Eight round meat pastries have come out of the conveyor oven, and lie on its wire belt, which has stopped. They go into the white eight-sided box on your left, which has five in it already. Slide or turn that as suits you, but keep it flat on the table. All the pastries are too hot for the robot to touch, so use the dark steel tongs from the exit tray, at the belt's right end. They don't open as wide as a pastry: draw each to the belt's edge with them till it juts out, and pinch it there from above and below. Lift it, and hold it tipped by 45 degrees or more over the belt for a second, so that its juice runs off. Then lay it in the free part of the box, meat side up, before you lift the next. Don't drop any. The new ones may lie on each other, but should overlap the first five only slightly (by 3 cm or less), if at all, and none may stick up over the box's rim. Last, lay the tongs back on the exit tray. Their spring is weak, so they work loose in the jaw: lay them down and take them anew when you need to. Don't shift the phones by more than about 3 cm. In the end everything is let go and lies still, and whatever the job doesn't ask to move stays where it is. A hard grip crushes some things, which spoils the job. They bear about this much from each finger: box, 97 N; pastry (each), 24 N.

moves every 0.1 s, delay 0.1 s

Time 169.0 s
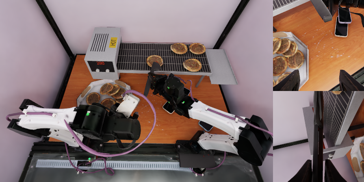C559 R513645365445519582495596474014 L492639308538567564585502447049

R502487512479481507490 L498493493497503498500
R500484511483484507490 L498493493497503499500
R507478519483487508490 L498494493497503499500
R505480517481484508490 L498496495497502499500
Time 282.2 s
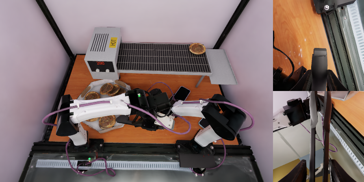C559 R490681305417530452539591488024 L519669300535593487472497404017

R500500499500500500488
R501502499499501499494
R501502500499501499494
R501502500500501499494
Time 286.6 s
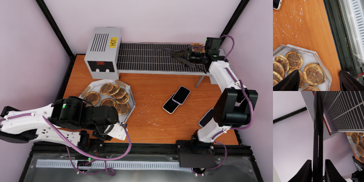C559 R543635389408520535505592460014 L472653294538592511473522406049

R535497526488511503490 L461522515509493514500
R536498525487511503490 L462522515509493514500
R537500525487511503490 L463521515509493514500
R537501524487510503490 L464521515509493513500
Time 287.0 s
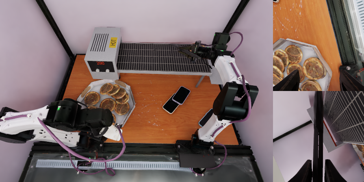C559 R554633398413522545498588453014 L467655295536592514474524407049

R538502523487510504490 L466520515509493513500
R538502522487511504490 L468519515509494513500
R537502521488511504490 L471517514508494513500
R538502521488511504490 L474516514508494512500
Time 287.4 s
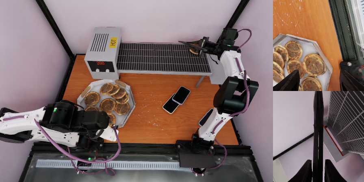C559 R566633408419524553490584447014 L463657295535592516474527407049

R539502521489511505490 L476515513507494512500
R539503521489511505490 L477515513507494512500
R540505520489511505490 L478514513506494512500
R538504519489510505490 L478514513506494512500
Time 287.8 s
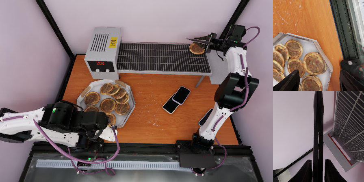C559 R579634416425526561482580443014 L462658296535592517474527407049

R534504515490509504490 L478514513506494512500
R527504510491507504490 L480512511506495511500
R521504506492506504490 L484507509505496508500
R517503505494504504490 L490503506503497505500
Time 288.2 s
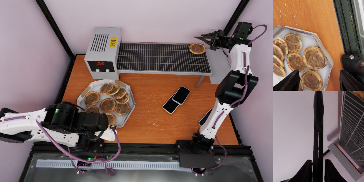C559 R589634423431528567474577441014 L459660297528594521475529408049

R515503504495503503490 L495501503502498502500
R513502503496503503490 L498501501
R512503501496503503490
R510502500496502503490
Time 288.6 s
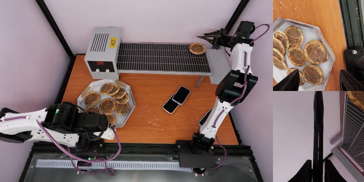C559 R594635425434529569471575441014 L456661299524594525476530408049

R510501501497502502490 L502499499
R511501502497501502490 L502499499
R510502501497501502490 L502499499
R507502499497501502490 L502499499
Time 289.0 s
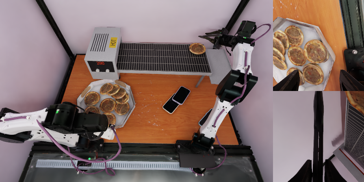C559 R596635427435529571469575441014 L456661299524594525476530408049

R504502497497500502490 L502499499
R502502495497500502490 L502499499
R501501495497499502490 L502499499
R501501495497499502490 L502499499
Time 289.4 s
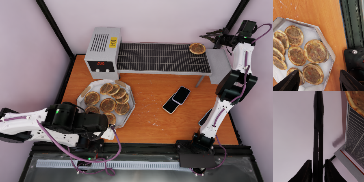C559 R597635427436529571468574441014 L456661299524594525476530408049

R501501495497499502490
R501501496
R501501497
R500501498
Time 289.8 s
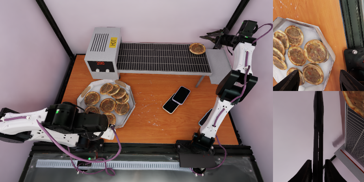C559 R598635426436530571467572439014 L456661299524594525476530408049

R498500499
R497499499
R497498500
R498498500
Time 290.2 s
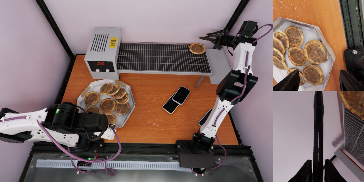C559 R598636426436531570466571438014 L456661299524594525476530408049

R499498500
R499498500
hold
hold
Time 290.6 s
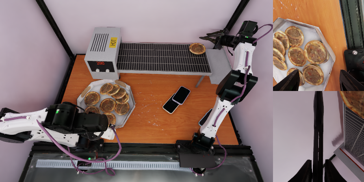C559 R598635426435530570467571438014 L457661299525594525476531408049

R500505502498500501490
R501512503495500502490
R502521506492500504490
R503531507489500506490
R503533505489500506490
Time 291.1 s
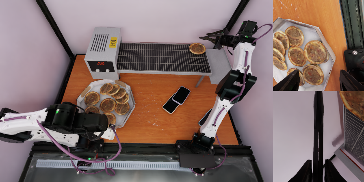C559 R598637428434531569467570437014 L457661299525594525476531408049

R502530504490500506490
R497521494493501504490
R493513487495501504490
R487513473494501504490
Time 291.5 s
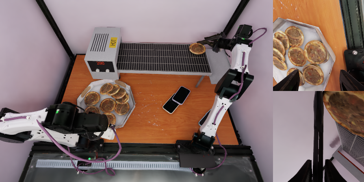C559 R599645429433532567466566434014 L457661299525594525476531408049

R481510461491502504490
R479510458489502505490
R476512454487503507490
R475514454487503506490
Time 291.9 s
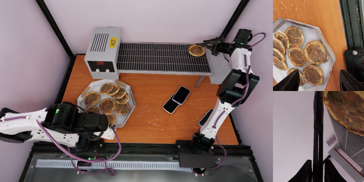C559 R595645421433531567467569436014 L457661299525594525477531408049

R476515456488503506490
R475514453486503507490
R473515452486503507490
R473515455487502507490
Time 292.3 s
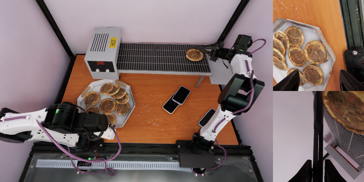C559 R590644410434531568467569436014 L457661299525594525477531408049

R471514453487502507490
R470515453487502507490
R471515456487501506490
R469516454487501506490 L508496502500496497500
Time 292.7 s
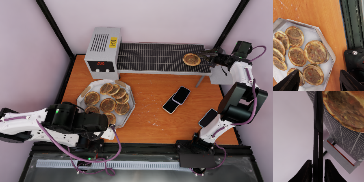C559 R585644398434531569466569436014 L457661299525594525477531408049

R468517453487501506490 L515492504500493494500
R470518454487501506490 L519490505500491492500
R471516457486501507490 L529487507500486490500
R474515462487501507490 L536484511500482488500
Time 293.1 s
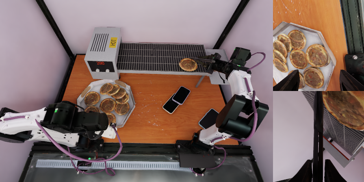C559 R578643387434531568466568436014 L460658299529592525481531407049

R480516471487501506490 L532486511500484489500
R485515478489501505490 L534485514501482487500
R489514485490501504490 L535484515501480486500
R491515488491501504490 L529484514501482487500
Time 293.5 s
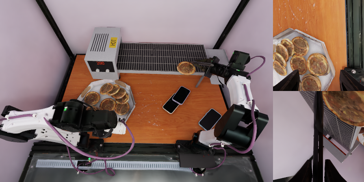C559 R574642381433531568465567435014 L470655300533591527494530405049

R491504489496501501490 L530484515501482487500
R492494489502502498490 L528486515501482488500
R492484490508505493490 L530485516501482487500
R493477491513508489490 L533484517501481486500
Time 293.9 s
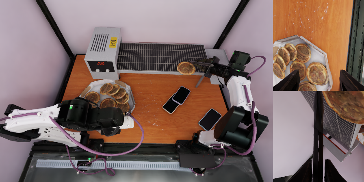C559 R573640380434531568466569436014 L479651302539587530509529405049

R488484488515513486490 L533485518500481486500
R484494485516517484490 L533484518500481485500
R480505482515521484490 L534483518500481485500
R482507484516523484490 L534483518500481485500
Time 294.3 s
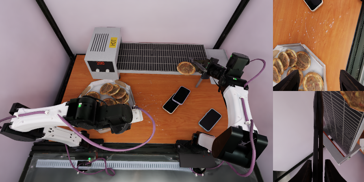C559 R566634374441528576473582449014 L488648304543583535525526407049

R487507487516525485490 L534483519500480484500
R492508489516526486490 L534484520499480484500
R494511487516529487490 L536483521499479483500
R495513484517530488490 L539481523498478481500
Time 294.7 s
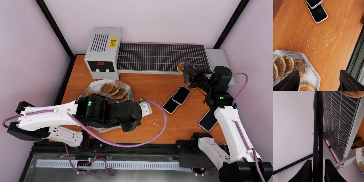C559 R554637366454525585482591464014 L498644307548579539540520411049

R504508489515528491490 L531484520499482484500
R508506489516529492490 L532485521499481483500
R509505489517531492490 L533484521499480482500
R510504491515527494490 L528485519499483485500
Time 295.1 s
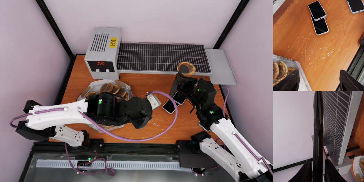C559 R546642359467519593489597476014 L509641310552574543554511417049

R506510489514522495490 L529496522499480485500
R511512492514522497490 L528506525498478486500
R510512493512518498490 L523506523499481488500
R506516492509513499490 L521516523499482491496
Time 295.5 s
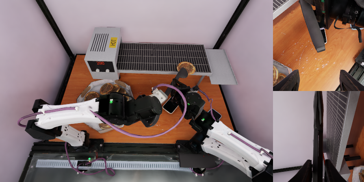C559 R542646354477510597495599488014 L518641313553569549566502425049

R512514497507512500490 L516520522499485493500
R513517497506511500490 L514524522499486494500
R510517495504508500490 L511528521499487497500
R509511496503507501490 L509527520500490499500
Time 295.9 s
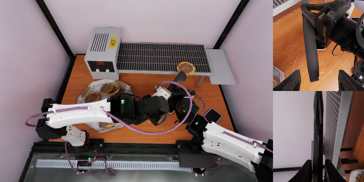C559 R541652353482506598497600493014 L523645317552568552573496432046

R510506497503506501490 L508522519501492499500
R510505498502506501490 L505518518502493499500
R511506498501506501490 L504517516502494500500
R510507498501506500490 L503516514502495500500
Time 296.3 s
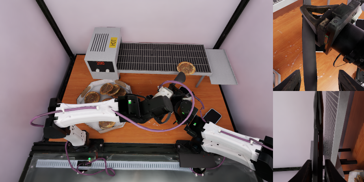C559 R540653352483505598498600494014 L526650320551567553576495435046

R510508498500505500490 L501517514502495501494
R510508498500505500490 L499518514502495502494
R509507498500505500490 L499519514501495503500
R506503499501504501490 L498518513501496503500
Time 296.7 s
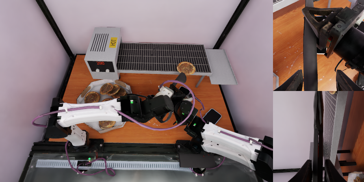C559 R542654352485505599498600494014 L528651322551567554577494436040

R504499499 L497516511501496503500
R502499500 L497513509501497502500
L497511507502497502500
L497512506502497502500
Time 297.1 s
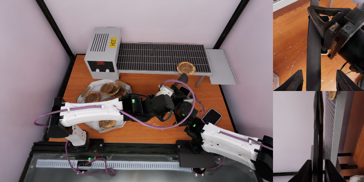C559 R543654352488504599497600496014 L528653323550567555577494437040

R499502500 L496512506501497503500
R498502500 L496510506501497503500
R498502500 L498505506501498501500
R499502500 L498502504
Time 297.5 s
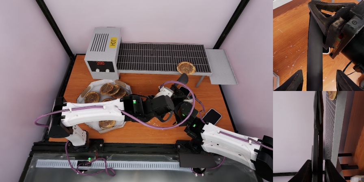C559 R543654352488504599496600496014 L528655324548568555578496438040

L498500502
L499498501
R498502500 L500497500
R499502500 L500498500
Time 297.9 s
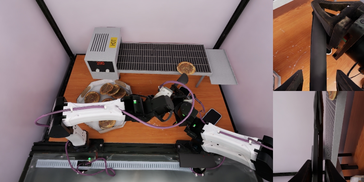C559 R543654352488504599496600496014 L527656325547568556579497438040

L500498500
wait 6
R500501500499500499505 L500499499500500500495
L500499499500500500495
L500499499500500500490
L500499499500500500490
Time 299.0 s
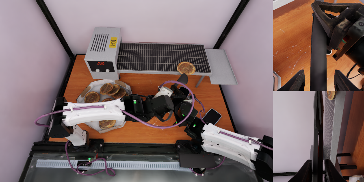C559 R543655352488505599497600495014 L527656325547568556579497439035

R500498500 L500498499500500500490
R500497500 L499499499500500500490
R500496501 L500499499500500500490
R500496501 L500499499500500500490
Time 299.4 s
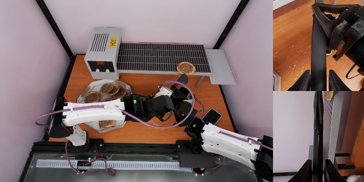C559 R543656352488506599498600494014 L527656325547568557579497439020

R500496501 L501499498500500499491
R499496500 L501499498500500500495
R499496500 L501499499500500500495
R498496501502500502514 L499499500500500500495
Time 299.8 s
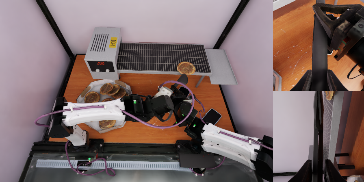C559 R543656352488506599498600494014 L527656325546568557579497439017

R497495502502500503509 L498498501500500499505
R495498503502500502540 L497499502
R493498503502500503535 L495499502
R494497502503500504532 L495502502
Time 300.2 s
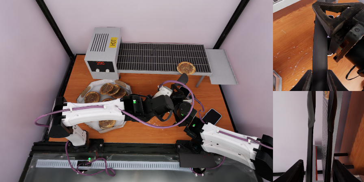C559 R543656352488506599499600494034 L527655325547567558579497439017

R495496501503500504510 L495505500
R498493503503499504500 L499507501498503502500
R500494504503498504500 L502504504499503501500
R505495509503499504495 L507506509
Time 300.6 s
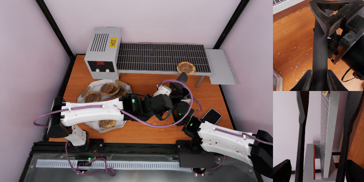C559 R541658353487507599500600493065 L526655326547566558580497440017

R509496513504500504495 L511508512499502500500
R508497511503500504494 L511509510
R508500508503500503490 L511514508
R506501505503500502490 L510517505498502502500
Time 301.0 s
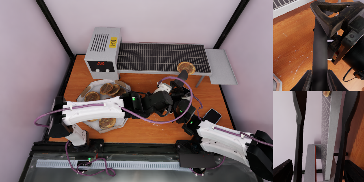C559 R542658356486506599499600493059 L528655329548565559580496440017

R506502505503500502490 L509519505498502503500
R505503504502500502494 L508520504498502503500
R506502504502500502494 L508518505498503503500
R507501504 L508517506498503503500
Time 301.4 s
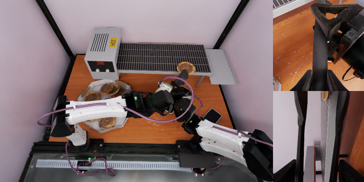C559 R543659358486506599498600493048 L529656331547565559580496440017

R508502505502501501500 L509517506498503503500
R508502504 L508517505498502503500
R507501502 L507515504498502503500
R506499501503501502500 L505513502498502503500
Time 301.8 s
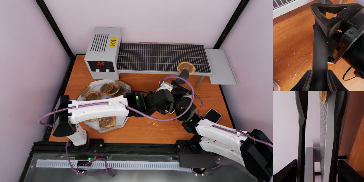C559 R545660360486507599499600492046 L530657332548565559580496440017

R505498500503501502500 L504512502498502503500
R504498499503501502500 L504512501497502503500
R504498499503501502500 L504511501497502503500
R504497499503501502500 L504510501498502502500
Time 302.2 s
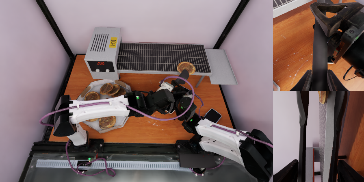C559 R545660360486507599499600492046 L530658333547565559580497440017

R503496500503501502500 L503506500
R502494500503501502500
R501494500503500501500
R500496500
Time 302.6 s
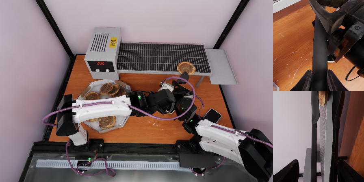C559 R546660360487506599498600494046 L531661333547567557579497439017

hold
hold
hold
hold
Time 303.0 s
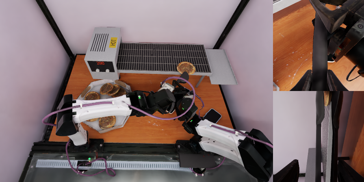C559 R546659360487504599497600496046 L531661333547567557579497439017

hold
R500501500499500500495
R500501500499501500495
R500501500499500500490
R500501500499500500490
R499501500499500500490
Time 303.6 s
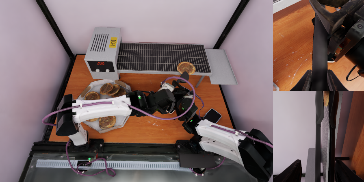C559 R546660360487504599498600495037 L531661333547567557579497439017

R500500500500500500490
R500499500500500501490
R499498500501500501490
R499498500501500501490
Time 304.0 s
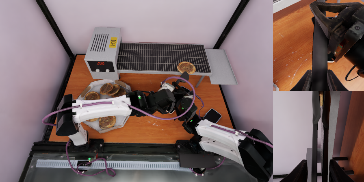C559 R546660360487505599498600494024 L531661333547567557579497439017

R499498500501500501490
R500497500501500501492
R500497500501500501494
R500497500501500501495
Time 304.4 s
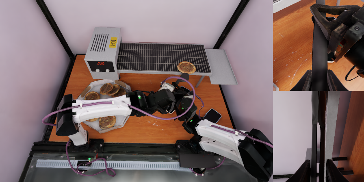C559 R546661360487506599499600494017 L531661333547567557579497438017

R500497500501500501495
R500498500501500501505 L497498497500500501514
L493496495500499501506
R500495501498498498500 L487484488500503503524
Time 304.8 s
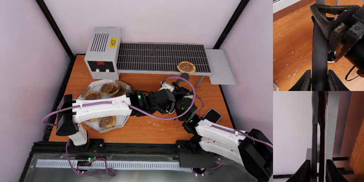C559 R546660360487505599498600495017 L531661333547568557579497438024

R501495501494497495500 L480473481501506504516
R501496501493497494500 L480469482502506503513
R502483504492496492500 L475454476504511502506
R502476505491494489500 L471447473505514503506
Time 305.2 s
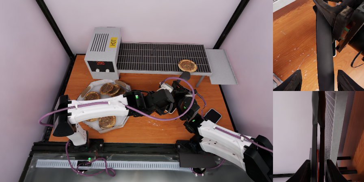C559 R547656360486504599497600495017 L528657330547569555577499436044

R500479504489491485500 L465458472505517507505
R497484501488489483500 L462470473505518509500
R491500498485486479500 L456491475504519514500
R488511497483484476500 L453508477504520518500
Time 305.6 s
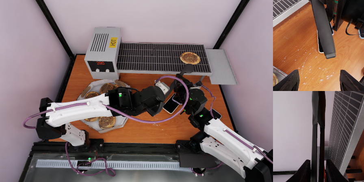C559 R548644361481508598503600493017 L520644323553568551567503426050

R488511497483483475500 L449520476503520521500
R489507497484483476500 L448525476503521522500
R489503497484483476500 L449523476503521521500
R489502496485483477500 L449522476503521520500
